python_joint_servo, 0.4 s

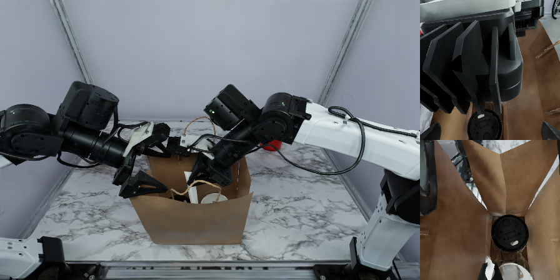R joints 67 101 105 -56 -22 -16, 119 40 276, -12 67 -73, 99 5 -11, 5. L joints -54 64 73 -48 25 20, 121 102 310, 8 -81 -58, -100 -7 -4, 94. Camera -176 7 647, 77 -1 -64, 0 -100 2
right.servo_j([1.163, 1.760, 1.834, -0.985, -0.391, -0.278])
right.gripper.move(0.005)
left.servo_j([-0.948, 1.121, 1.278, -0.846, 0.433, 0.356])
left.gripper.move(0.094)

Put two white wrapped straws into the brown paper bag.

right.servo_j([1.166, 1.805, 1.765, -0.952, -0.367, -0.293])
right.gripper.move(0.002)
left.servo_j([-0.944, 1.127, 1.283, -0.883, 0.423, 0.336])
